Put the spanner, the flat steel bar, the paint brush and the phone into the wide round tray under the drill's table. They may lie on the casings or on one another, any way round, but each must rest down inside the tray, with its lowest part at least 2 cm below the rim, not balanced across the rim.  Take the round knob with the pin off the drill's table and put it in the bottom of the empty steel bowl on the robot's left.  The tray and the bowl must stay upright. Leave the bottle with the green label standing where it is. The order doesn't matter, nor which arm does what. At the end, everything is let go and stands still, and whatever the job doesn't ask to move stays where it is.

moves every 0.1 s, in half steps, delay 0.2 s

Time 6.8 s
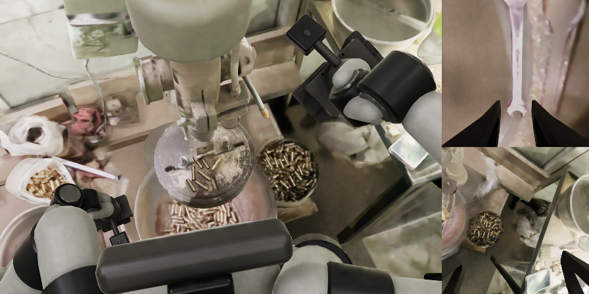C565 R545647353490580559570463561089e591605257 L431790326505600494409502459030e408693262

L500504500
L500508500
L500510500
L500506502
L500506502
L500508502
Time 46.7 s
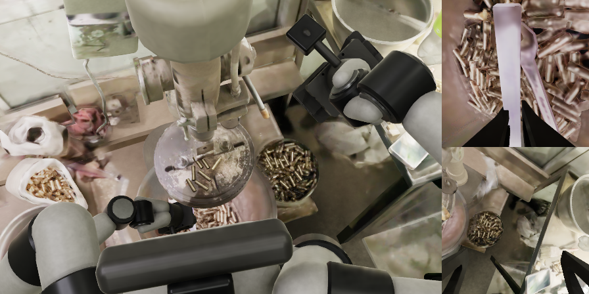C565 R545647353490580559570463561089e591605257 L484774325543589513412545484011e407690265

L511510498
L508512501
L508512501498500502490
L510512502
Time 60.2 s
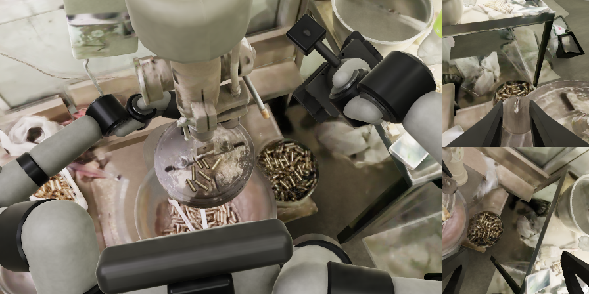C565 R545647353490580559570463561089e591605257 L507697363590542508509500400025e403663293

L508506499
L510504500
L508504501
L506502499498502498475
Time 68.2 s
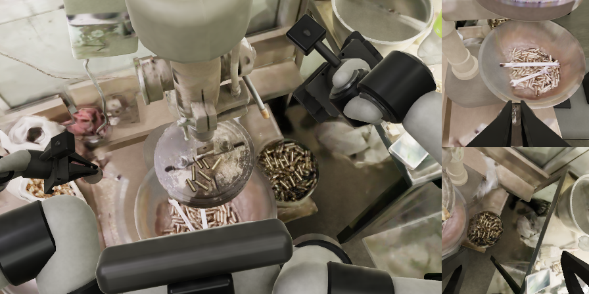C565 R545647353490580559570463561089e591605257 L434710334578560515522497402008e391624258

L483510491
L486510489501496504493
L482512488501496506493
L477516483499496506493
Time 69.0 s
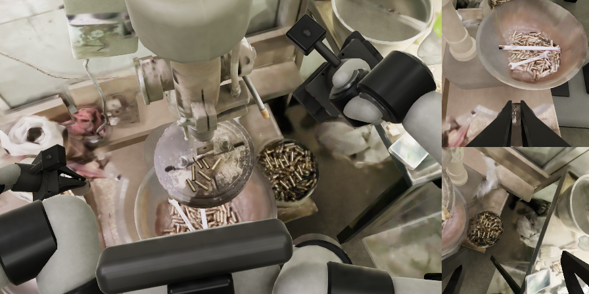C565 R545647353490580559570463561089e591605257 L426717329573566518526496404008e392623257

L476516485501496506493
L486510489
L484510489499496504493
L482514488
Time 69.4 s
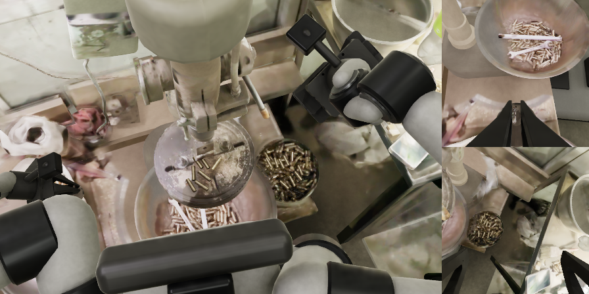C565 R545647353490580559570463561089e591605257 L423720327571568518528496404008e392622257

L476518485499496506493
L477520483499496506493
L481516484499496506493
L477518483499494506493
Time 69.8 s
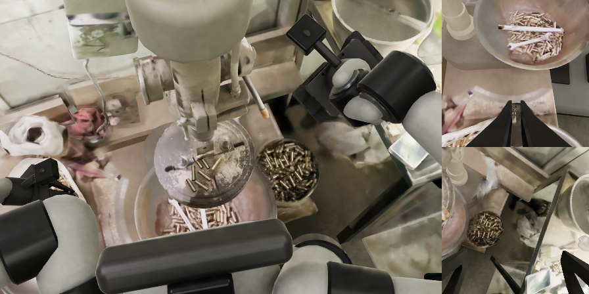C565 R545647353490580559570463561089e591605257 L420723325568571519530496405008e392622257

L476518485499494506493
L476518485499496506493
L484510489
L486512489501498504493
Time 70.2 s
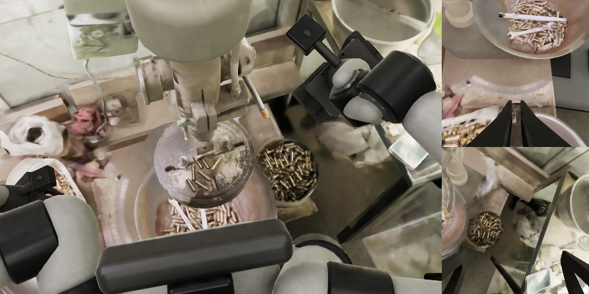C565 R545647353490580559570463561089e591605257 L415727322564574520534496406008e392623256

L482516488501496506493
L479520484499496506493
L479520484499496506493
L478520486499496506493
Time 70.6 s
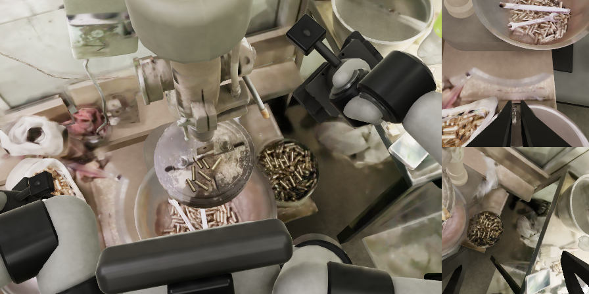C565 R545647353490580559570463561089e591605257 L412730320562576521535497406008e392623256

L480520486499496506493
L478520486499496506493
L481520484499496506493
L486514489
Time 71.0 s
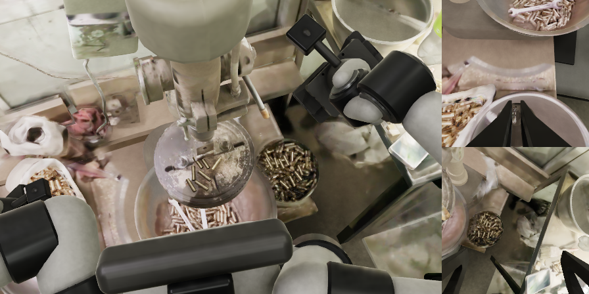C565 R545647353490580559570463561089e591605257 L408734317558579522538498407008e392624257

L490514490500496502493
L485518491499496504493
L484524487
L486526489499498504493
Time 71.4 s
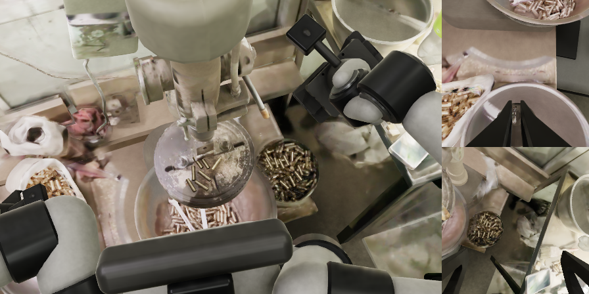C565 R545647353490580559570463561089e591605257 L405737315555581522540498408008e392625257

L484526489499496504493
L487522492501496504493
L484524489501496504493
L486524489499496504493
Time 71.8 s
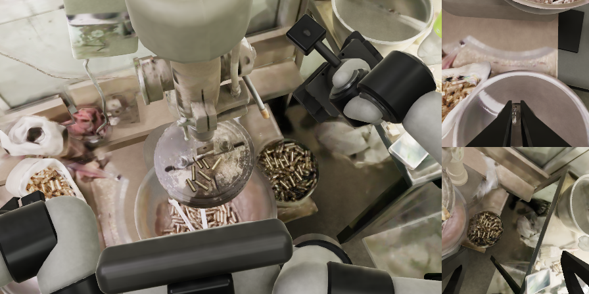C565 R545647353490580559570463561089e591605257 L402742313552582522542498409008e391627257

L491516492
L495516495500500502493
L491522494501498504493
L487528492
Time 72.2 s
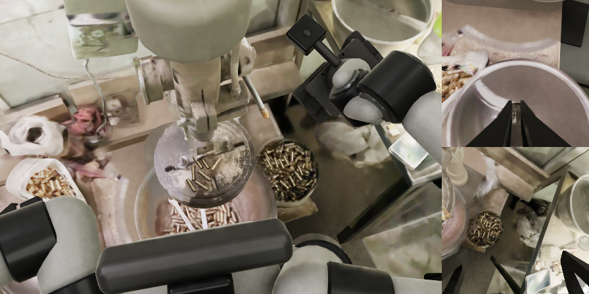C565 R545647353490580559570463561089e591605257 L400745311550584522543498410008e391630257

L489528494500498502493
L489526496499498504493
L490524500
L487526495501498504493
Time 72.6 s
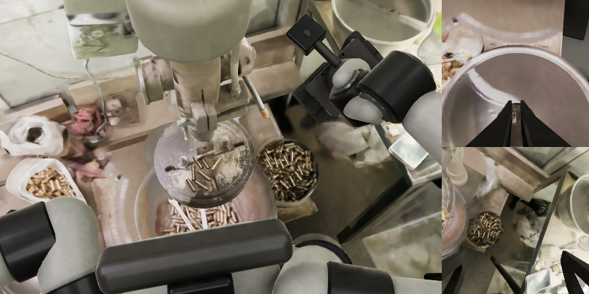C565 R545647353490580559570463561089e591605257 L398751308547585522545498411008e390633258

L487526494
L496516499
L496518501502498500493
L494522501
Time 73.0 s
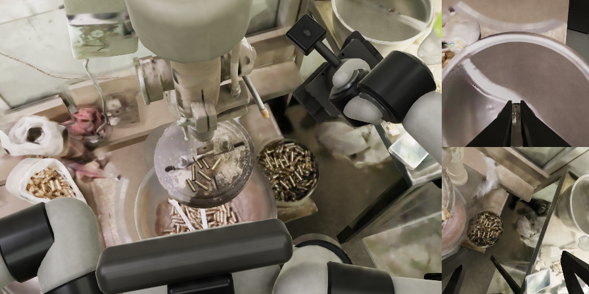C565 R545647353490580559570463561089e591605257 L395756307545586522546498411008e390637258

L494528499502498502493
L496528499
L496528501
L492528501502498502493
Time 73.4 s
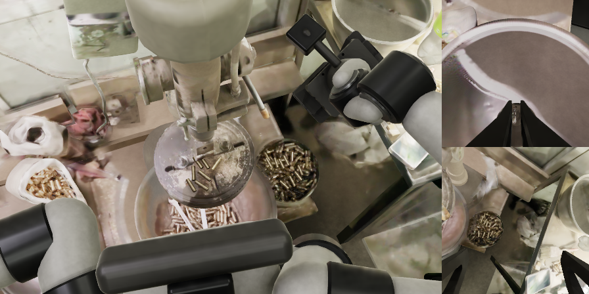C565 R545647353490580559570463561089e591605257 L394761306544587522547499412008e389641259

L494528499
L496528499
L496518501
L502518502502500502493
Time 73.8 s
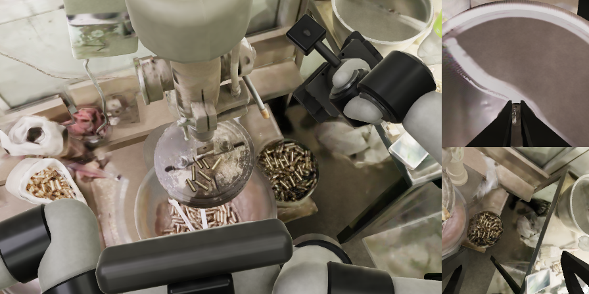C565 R545647353490580559570463561089e591605257 L392767305543588522548499412008e389646259

L501522506
L499528506
L498530500
L502530500
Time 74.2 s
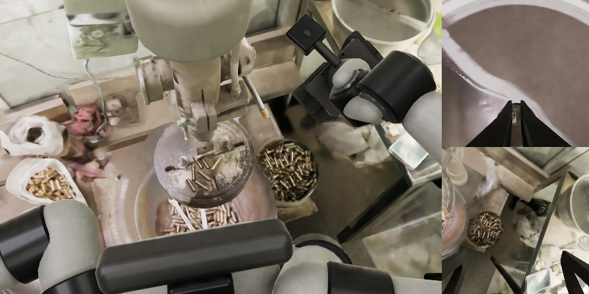C565 R545647353490580559570463561089e591605257 L392771305542588522548500412008e390650259

L502530500
L504528503
L504528503
L504518501500500500493
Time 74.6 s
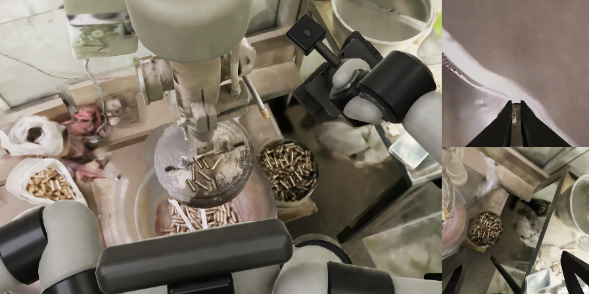C565 R545647353490580559570463561089e591605257 L391777305541588523548500412008e390656260

L506516501
L506518503
L507522505
L506520501
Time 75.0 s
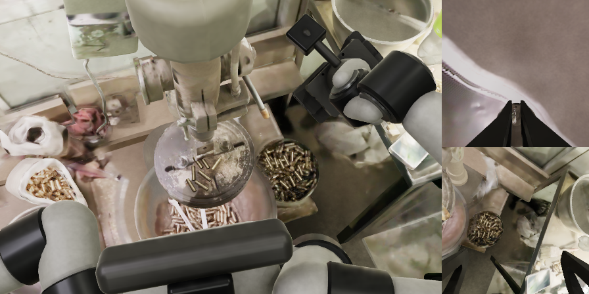C565 R545647353490580559570463561089e591605257 L392781305541589523548500412008e391659260

L504518501
L502516502
L504514503
L504512503
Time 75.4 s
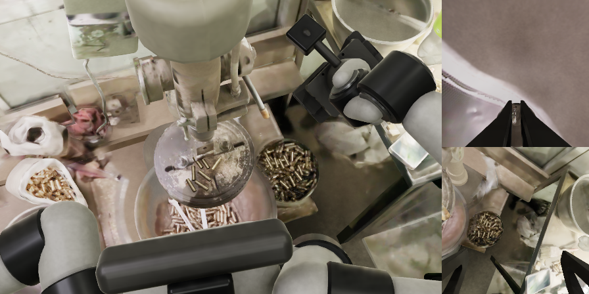C565 R545647353490580559570463561089e591605257 L392785305540589523548500412008e392664260

L504510501
L502510502
L502510502
L502510502
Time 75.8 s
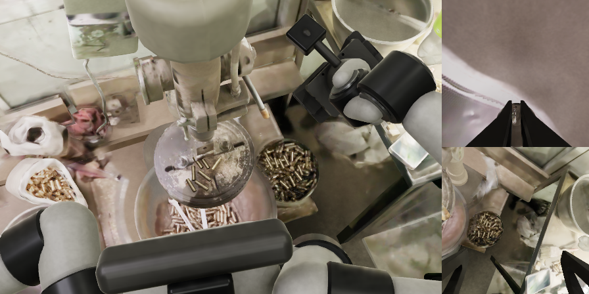C565 R545647353490580559570463561089e591605257 L393787305540589522548500413008e393666260

L504508501
L506508503
L506508503
L506508503
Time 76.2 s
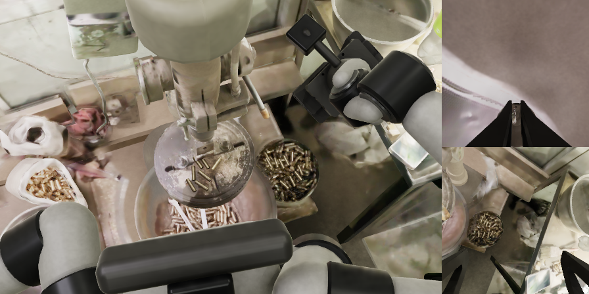C565 R545647353490580559570463561089e591605257 L393789305540589522549500413008e394668260

L504510501
L504510501
L504506503
L506502503
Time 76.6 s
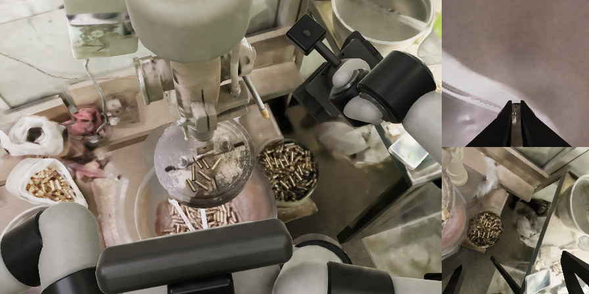C565 R545647353490580559570463561089e591605257 L393791305540589522549500413008e394670260

hold
hold
hold
L500498502502500498521
L500498500502500498521
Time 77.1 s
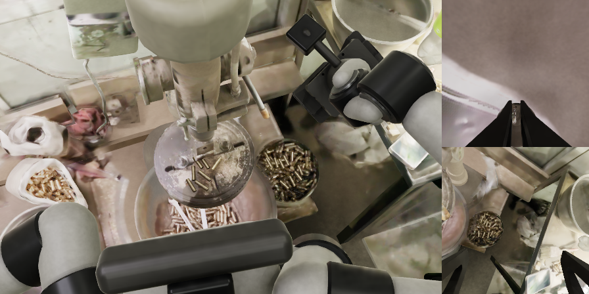C565 R545647353490580559570463561089e591605257 L393792306540589522548500413008e395671260

L500500498500500500516
hold
L498482498
L493466497
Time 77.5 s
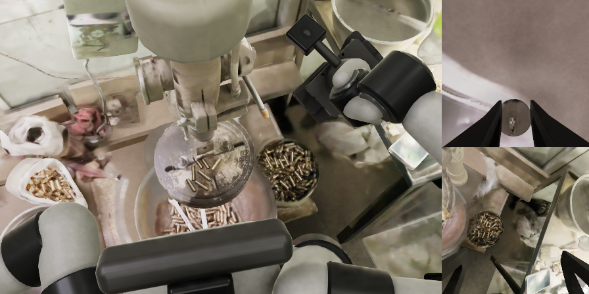C565 R545647353490580559570463561089e591605257 L393792306541588523548501412027e394670260

L485444493
L474428497
L477410504
L483404505
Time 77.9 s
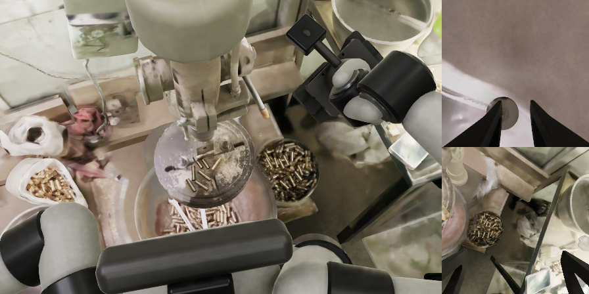C565 R545647353490580559570463561089e591605257 L394783303543588522548498412027e392661259

L493400507
L496400509
L498400510
L500402510
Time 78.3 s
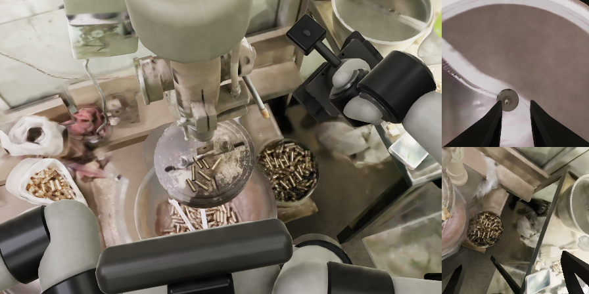C565 R545647353490580559570463561089e591605257 L394765304543588521547499412027e390644259

L497440507
L493478503
hold
L501502494
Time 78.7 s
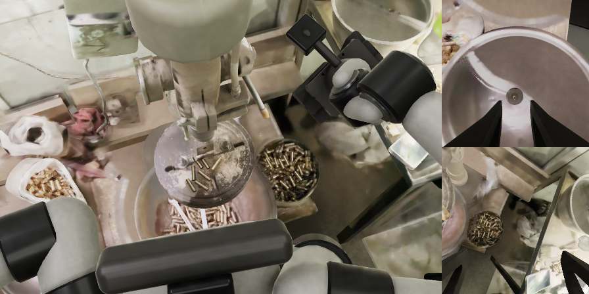C565 R545647353490580559570463561089e591605257 L393751306541588523547502412027e390631258

L503502494
L503502494
L501502496
hold
hold
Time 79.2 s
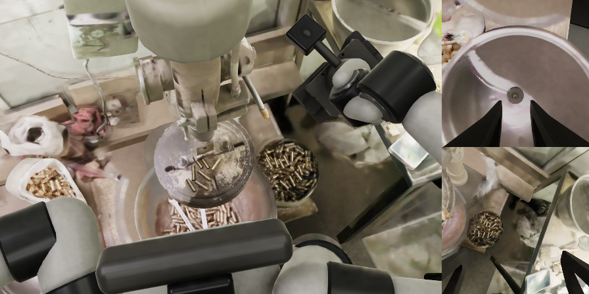C565 R545647353490580559570463561089e591605257 L393752306541588523548501412027e390631257

R512508502498494498500
R526518503496486497500
R544530506493480495500
R551536508491476494500
R559538511491474494500
